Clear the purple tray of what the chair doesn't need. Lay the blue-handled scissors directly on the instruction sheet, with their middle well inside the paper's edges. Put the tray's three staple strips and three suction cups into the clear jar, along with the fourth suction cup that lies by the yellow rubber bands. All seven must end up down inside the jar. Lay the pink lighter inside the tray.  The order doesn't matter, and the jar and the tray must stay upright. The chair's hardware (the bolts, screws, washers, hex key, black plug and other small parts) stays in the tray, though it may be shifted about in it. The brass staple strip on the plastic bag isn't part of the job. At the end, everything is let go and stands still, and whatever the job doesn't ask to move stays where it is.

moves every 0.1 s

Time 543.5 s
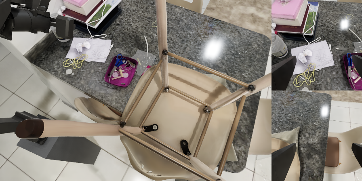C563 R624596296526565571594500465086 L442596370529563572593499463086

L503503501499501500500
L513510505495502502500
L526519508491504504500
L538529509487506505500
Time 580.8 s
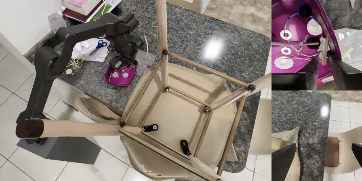C563 R624596296526565571594500465086 L502659372531595496567482572016

L500505500
L500504500
L500502500
hold
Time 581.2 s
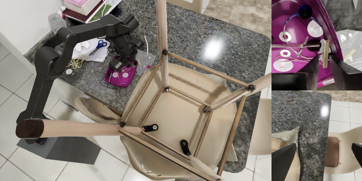C563 R624596296526565571594500465086 L502660372531595496567482572016

hold
hold
L500501499500500500489
L500501499500501500489
L500500500500500500495
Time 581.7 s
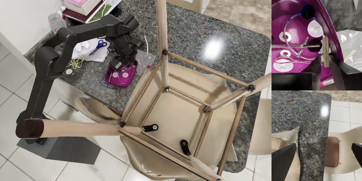C563 R624596296526565571594500465086 L502660372531595496567482572010

hold
L500498500
L500497500
L496481501501501500491
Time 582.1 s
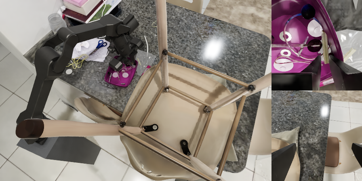C563 R624596296526565571594500465086 L502659372531595496567482572010

L493465502502502501491
L487462506507506504491
L482469508510510507491
L480474510512511508491
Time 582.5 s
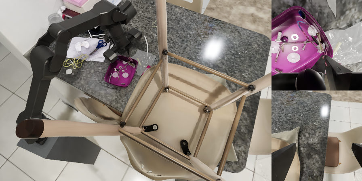C563 R624596296526565571594500465086 L497646374525597502574480564000

L479474510512511507505
L478474511512511507505
L477474512512511508505
L500500500500500500505
